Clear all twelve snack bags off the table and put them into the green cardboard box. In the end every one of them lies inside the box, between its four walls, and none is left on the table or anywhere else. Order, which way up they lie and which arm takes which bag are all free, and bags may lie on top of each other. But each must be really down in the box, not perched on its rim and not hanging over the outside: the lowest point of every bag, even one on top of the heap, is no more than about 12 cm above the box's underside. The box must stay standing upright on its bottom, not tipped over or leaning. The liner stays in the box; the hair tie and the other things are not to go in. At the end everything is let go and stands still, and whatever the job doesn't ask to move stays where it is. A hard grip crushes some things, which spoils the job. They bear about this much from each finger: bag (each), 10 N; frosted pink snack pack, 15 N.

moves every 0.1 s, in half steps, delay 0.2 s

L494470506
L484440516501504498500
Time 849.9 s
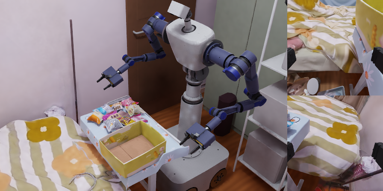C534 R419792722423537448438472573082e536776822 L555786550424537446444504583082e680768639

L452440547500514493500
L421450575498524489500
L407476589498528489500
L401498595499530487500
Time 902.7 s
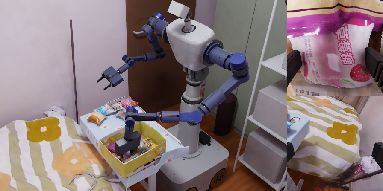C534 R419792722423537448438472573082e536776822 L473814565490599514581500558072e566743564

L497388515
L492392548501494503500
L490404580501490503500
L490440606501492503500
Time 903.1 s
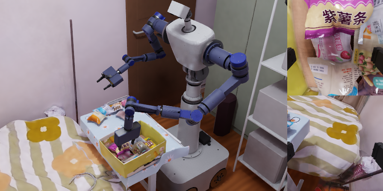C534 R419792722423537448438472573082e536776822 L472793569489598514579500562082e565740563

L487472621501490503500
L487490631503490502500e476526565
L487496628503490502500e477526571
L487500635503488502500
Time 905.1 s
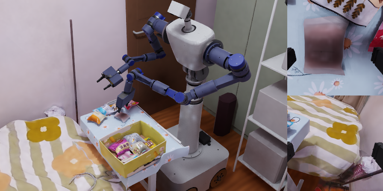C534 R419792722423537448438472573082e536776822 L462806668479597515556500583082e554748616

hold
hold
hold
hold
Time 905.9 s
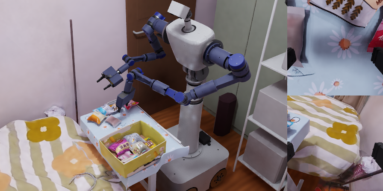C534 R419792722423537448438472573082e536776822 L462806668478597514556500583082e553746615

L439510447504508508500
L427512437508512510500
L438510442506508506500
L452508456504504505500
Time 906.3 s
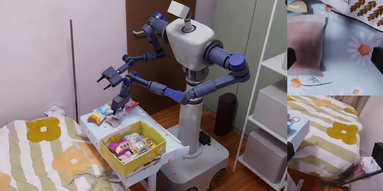C534 R419792722423537448438472573082e536776822 L449809656475595520562500579082e550742613

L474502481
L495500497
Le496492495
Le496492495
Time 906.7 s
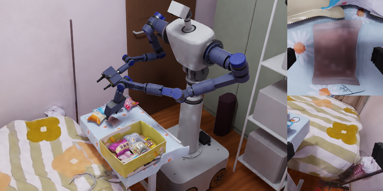C534 R419792722423537448438472573082e536776822 L444810651473594522563500578082e548739612

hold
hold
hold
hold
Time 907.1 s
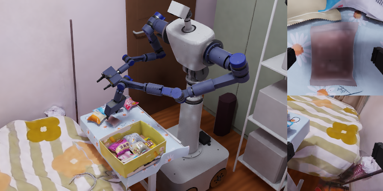C534 R419792722423537448438472573082e536776822 L444809652473594522563500577082e548738612

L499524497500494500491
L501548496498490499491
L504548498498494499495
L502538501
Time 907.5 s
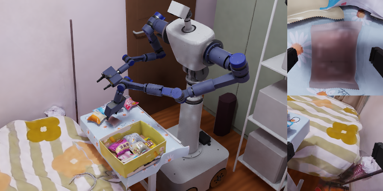C534 R419792722423537448438472573082e536776822 L444815651473594520560500580075e548739613

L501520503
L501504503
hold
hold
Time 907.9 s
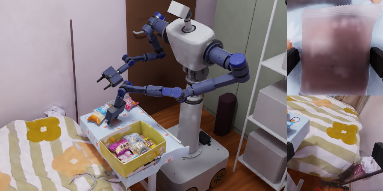C534 R419792722423537448438472573082e536776822 L444819651472594520559500581074e549740616

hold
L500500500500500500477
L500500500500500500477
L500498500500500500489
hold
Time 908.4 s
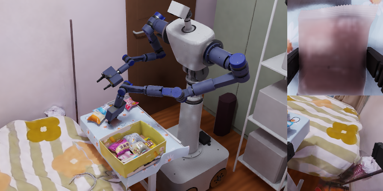C534 R419792722423537448438472573082e536776822 L444819651472594520559500581055e549740616

L500480500
L500462500
L502430494500500500507e493488450
L504404486e490480438
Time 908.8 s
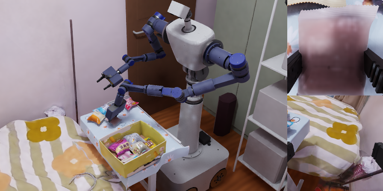C534 R419792722423537448438472573082e536776822 L445815652472594520560500580054e548739613

L509410468
L515426459
L509460475
L501488491
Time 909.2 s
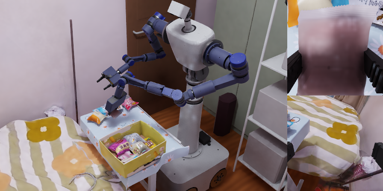C534 R419792722423537448438472573082e536776822 L447797647473594520560500580054e547737603

hold
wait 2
L501470491
L504438483
L517430439502504501500
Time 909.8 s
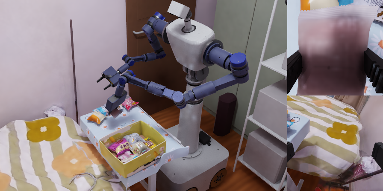C534 R419792722423537448438472573082e536776822 L448793645473594520560500580054e548736597

L529440399502508501500
L536468377500510500500
L540490368500514500500
L541502369500516500500
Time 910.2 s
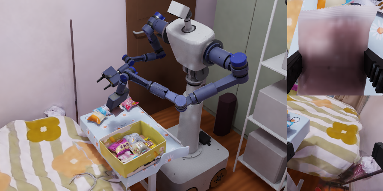C534 R419792722423537448438472573082e536776822 L454781624473594523565500576054e553736581

L542506365500516500500e545518432
L541506366500516500500e544514438
L543506367501514498500
L543512367500514500500
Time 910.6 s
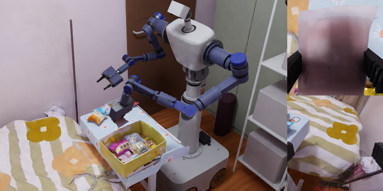C534 R419792722423537448438472573082e536776822 L461782599476594525574501567054e561738567

L539520372500514500500
L535554389501510498500
L529584406500504500500
L518592445
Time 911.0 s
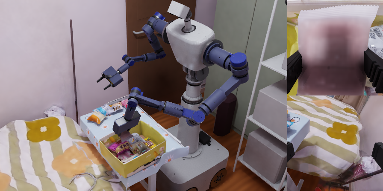C534 R419792722423537448438472573082e536776822 L470787573479594528581501559054e569740558

L510590478e511534519
L504568493e503528521
L502540501
L500518500
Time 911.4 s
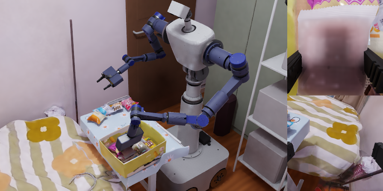C534 R419792722423537448438472573082e536776822 L473806565480594528581500559054e573744557

L499504502
hold
hold
hold
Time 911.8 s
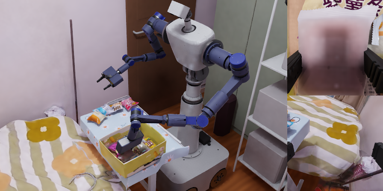C534 R419792722423537448438472573082e535776821 L472808565479594528581500559054e573745558

R498502477502498497500 L504480498500502500528
R498504453506496492500 L507458497500500500528
R494504415511492481500 L528430490500486500516
R494508386514488471500 L554414481502474501500
R493504370518484466500 L579426468502466504500
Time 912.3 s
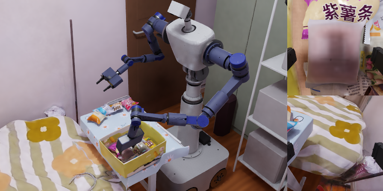C534 R419794709430549448432475569082e523781808 L476796564477594527577500564082e580747554

R492504365520482463500 L600442461501460506500
R490500364519482460500 L613458457501456503500
R492502367519482460500 L611466459502454504500e609542484
R493510366519482464500 L614464458502454504500e611540492
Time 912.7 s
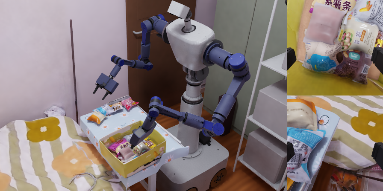C534 R417797681455574451418488556082e499784778 L497783556467592520553501585082e600753547

R494518371515484469500 L616468459502454504500
R496532408511490481500 L611468459501460503500
R498540446505496489500 L609470462502464501500
R499528476503498495500 L588474469502472501500
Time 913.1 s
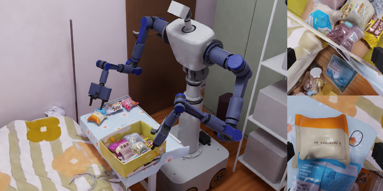C534 R416801660474585455412499548082e485779756 L518777549460591510526501597082e618758544

R502508494 L566482477502484501500
L535490487500492500500
L509498497
hold
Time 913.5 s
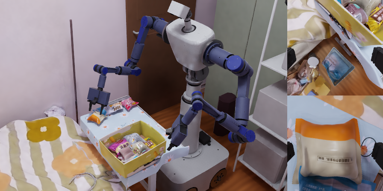C534 R416806657476587456412500548082e483777752 L533772543458591504511500599082e631758544

hold
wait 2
R504512491
R507524483
R507530490
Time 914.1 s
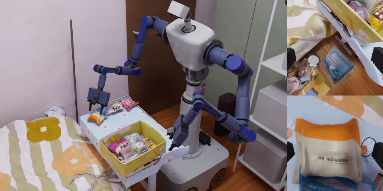C534 R416807656476586456412500547082e484777752 L532772543458591504511500599082e632758544

R503536495500498500500
R500536500
R502532501
R502518501
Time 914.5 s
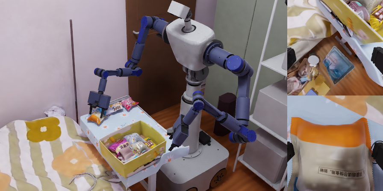C534 R417813655476586456412499547082e485778751 L532772543458591504511500599082e632758543

R500504500
hold
hold
R500500500500500500476
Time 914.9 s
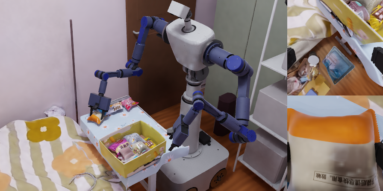C534 R417816655476587456412499547082e486778752 L532772543458591504511500599082e632758544

R500500500500500500476
R500498500500500500487
R500498500500500500495
R500484500
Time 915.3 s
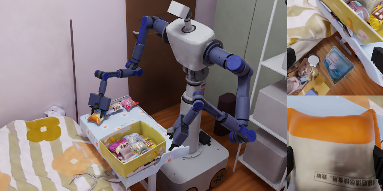C534 R417816655476587456412499547062e486778752 L532772543458591504511500599082e632758544

R500468500
R502438497
R504418493500500500507
R514426478
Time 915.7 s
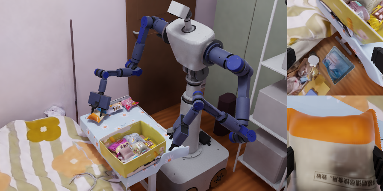C534 R418807655477587456411499546061e485777749 L532772543458591504511500599082e632758544

R526444464
R518468476
R503490495
R500500500
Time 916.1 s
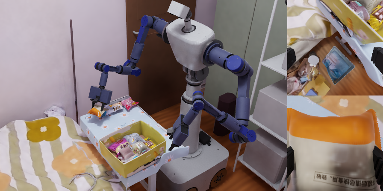C534 R421796649476586455411499546061e483774745 L532772543458591504511500599082e632758544

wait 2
R512476489498498499500
R525454476498496499500
R554450447500488500500
R581454422500480500500
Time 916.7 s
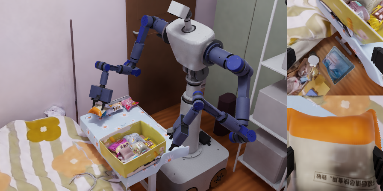C534 R425791646478587455410500544061e483772740 L532772543458591504511500599082e632758544

R591464414500474500500
R595474412500472500500
R597474408500470500500
R595476412499470502500
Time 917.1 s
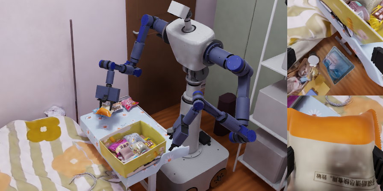C534 R442785630486587452404500529061e485768731 L532772543458591504511500599082e632758544

R597474408499470502500
R596476410500468500500
R595476412498468499500
R596474410498470499500
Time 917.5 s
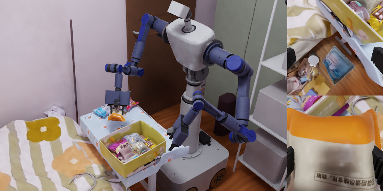C534 R462780611497587451400499506061e489760719 L532772543458591504511500599082e632758544

R596482410500472500500
R599488409500472500500
R584530424500476500500
R573568433500478500500
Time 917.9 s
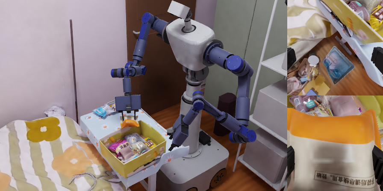C534 R482777592508587451401500484061e494750707 L532772543458591504511500599082e632758544

R544582462500486500500e505488489
R520576484500494500500e495502504
R506556494
R501538498
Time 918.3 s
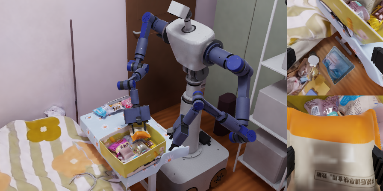C534 R493792582513587452404500473061e497745702 L532772543458591504511500599082e632758544

R500518500
R500504500
hold
hold
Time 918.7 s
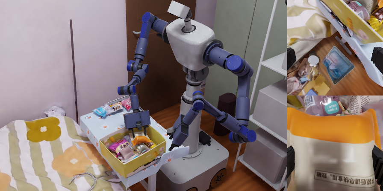C534 R493797582513587452404500473061e497746703 L532772543458591504511500599082e632758544

R502478501500500500521
R501456503500500500521
R493428524498508499511
R490406548500514500500
